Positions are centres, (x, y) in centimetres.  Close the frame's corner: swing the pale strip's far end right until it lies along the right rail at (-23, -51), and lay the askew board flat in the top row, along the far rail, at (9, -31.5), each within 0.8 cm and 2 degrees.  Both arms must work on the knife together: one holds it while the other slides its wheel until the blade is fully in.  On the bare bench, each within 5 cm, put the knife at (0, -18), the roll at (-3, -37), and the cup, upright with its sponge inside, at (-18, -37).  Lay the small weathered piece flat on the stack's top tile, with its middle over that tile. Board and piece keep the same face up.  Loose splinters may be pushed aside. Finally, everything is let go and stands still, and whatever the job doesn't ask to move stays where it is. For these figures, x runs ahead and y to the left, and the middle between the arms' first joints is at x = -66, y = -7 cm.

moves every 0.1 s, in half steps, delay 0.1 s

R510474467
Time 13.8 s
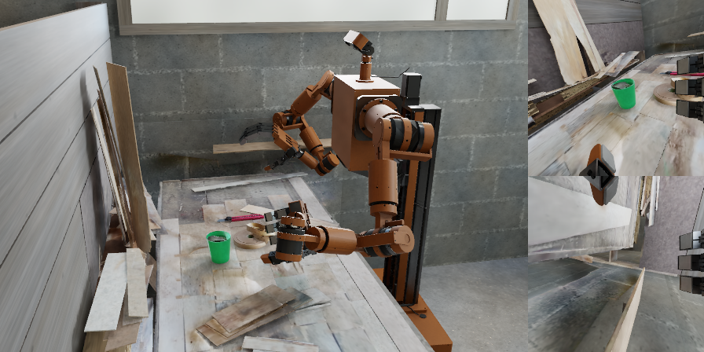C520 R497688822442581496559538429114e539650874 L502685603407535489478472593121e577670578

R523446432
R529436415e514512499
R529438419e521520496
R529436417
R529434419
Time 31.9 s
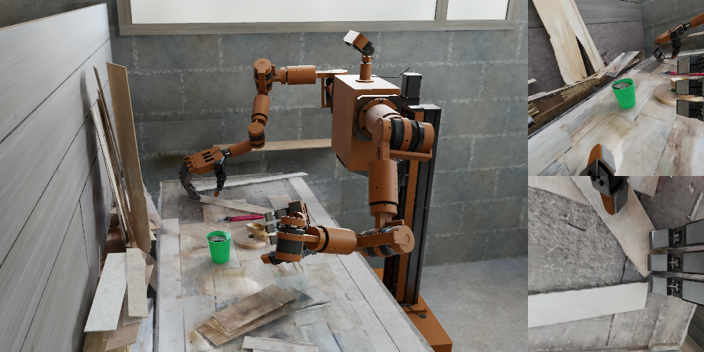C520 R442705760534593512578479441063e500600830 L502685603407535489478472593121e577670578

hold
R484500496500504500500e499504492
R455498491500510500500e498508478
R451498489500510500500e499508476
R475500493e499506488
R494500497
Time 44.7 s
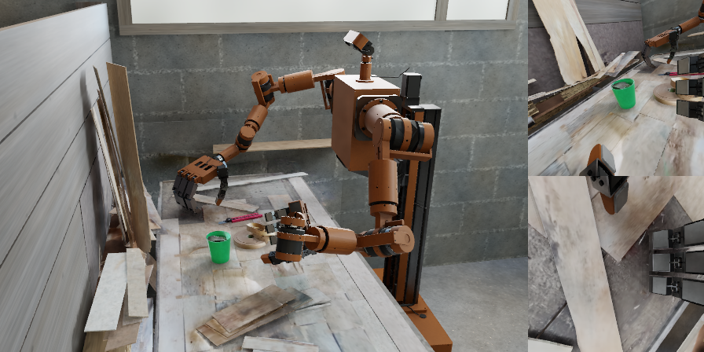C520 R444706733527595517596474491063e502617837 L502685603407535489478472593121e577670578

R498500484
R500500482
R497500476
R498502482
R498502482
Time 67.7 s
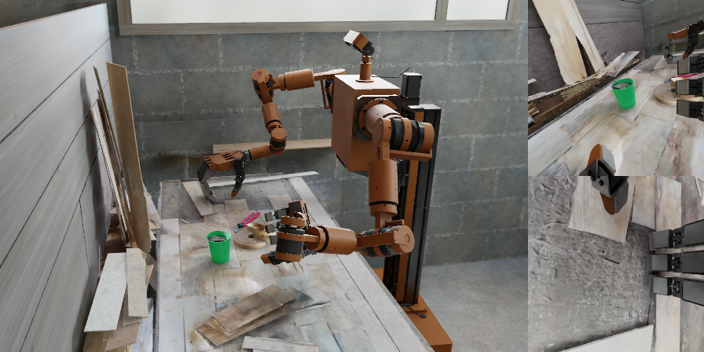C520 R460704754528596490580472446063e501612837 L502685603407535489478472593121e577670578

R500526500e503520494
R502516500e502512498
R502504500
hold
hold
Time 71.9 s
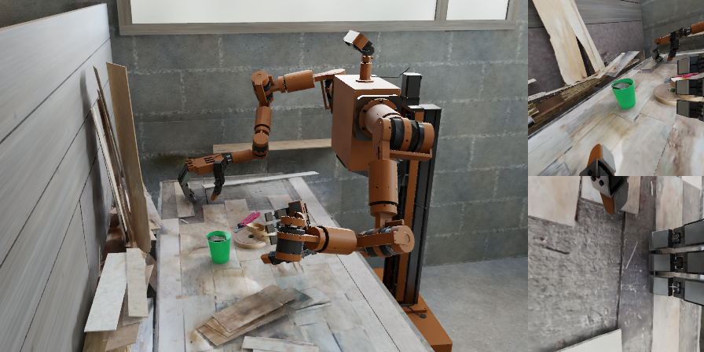C520 R440707753527595487576471442063e501614833 L502685603407535489478472593121e577670578

hold
hold
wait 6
R492502501
R484502500
R482502500502502500500
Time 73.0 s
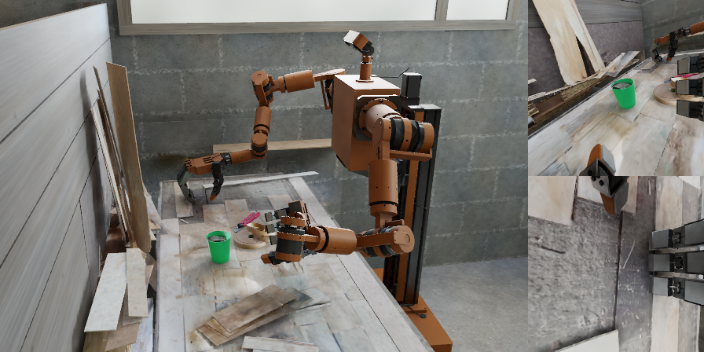C520 R438707752527595487576471442062e501614833 L502685603407535489478472593121e577670578

R500500500500500500500
R500500500500500500500
R498500502
hold
hold
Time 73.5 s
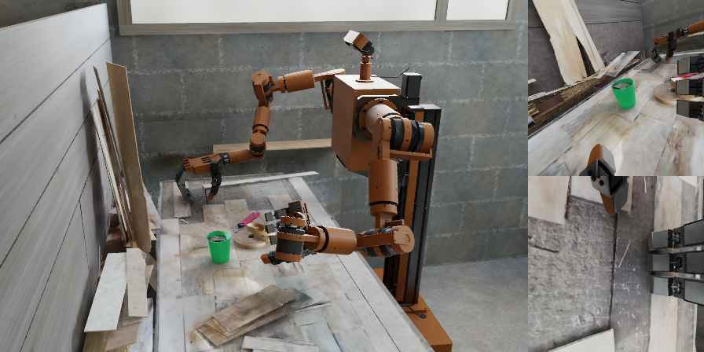C520 R437707752527596487575471441063e501614832 L502685603407535489478472593121e577670578

hold
R492500499
R484500496
R482502496
R482502498
R482502496
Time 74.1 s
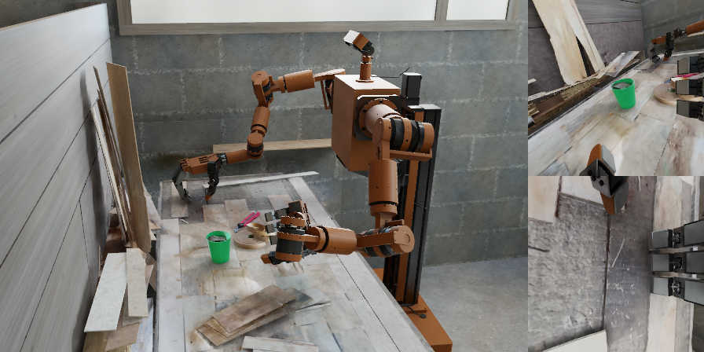C520 R433707752527596487575471441063e501614831 L502685603407535489478472593121e577670578

R482502496
R480500496
R480502496
R480502496
R482502496
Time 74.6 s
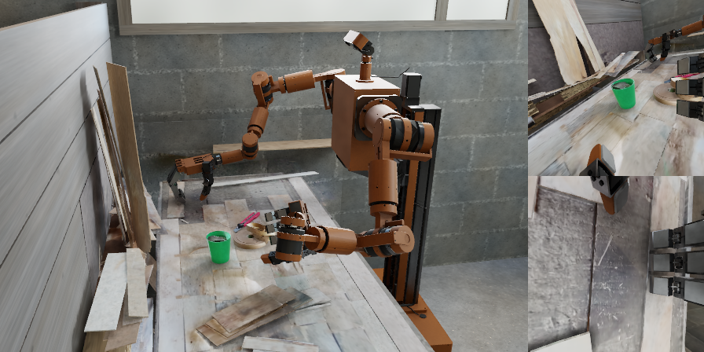C520 R428707751526596487575471441063e501614830 L502685603407535489478472593121e577670578

R482502496
R482500496
R490500499
hold
hold
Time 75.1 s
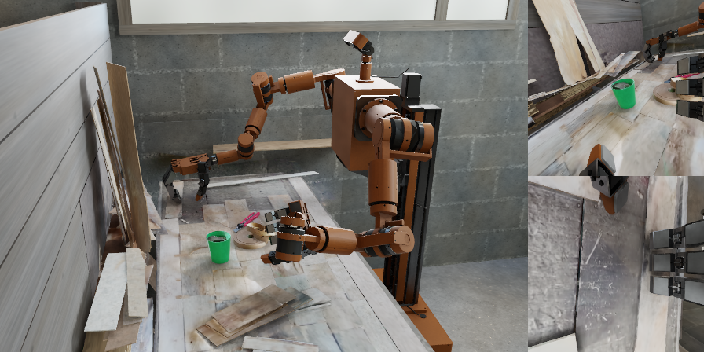C520 R424707751526596487575471440063e501614828 L502685603407535489478472593121e577670578

R518472502
R536442506
R522460504
R504488502
hold
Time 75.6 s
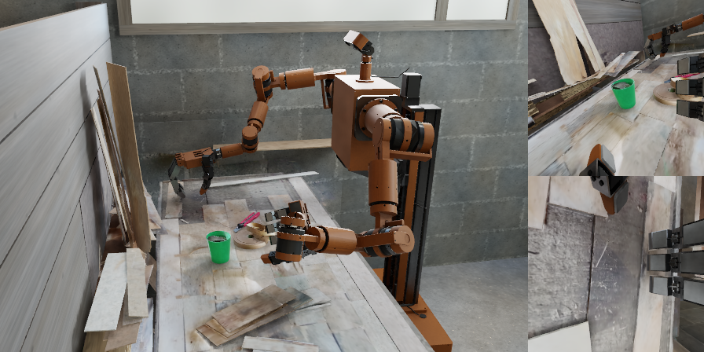C520 R429700751527596487575471441063e500609831 L502685603407535489478472593121e577670578

hold
hold
R496510554500506500500e502488522
R496526656500518500500e506468557
R497526681502522500500e509464563
R498512596504512500500e505482531
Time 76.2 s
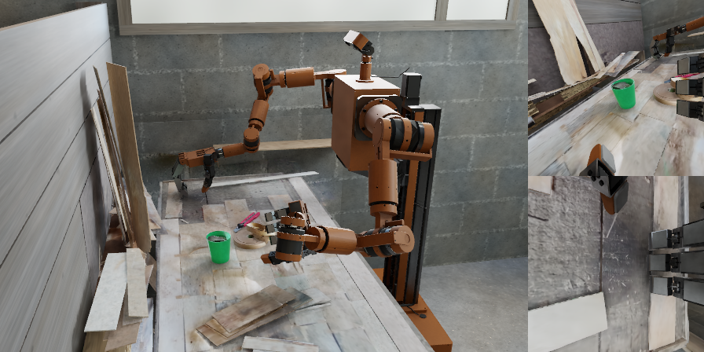C520 R429704771526595485570470435063e501606837 L502685603407535489478472593121e577670578

R498500520
R500498496
hold
hold
R500506500e500508498
R500520500e500518496
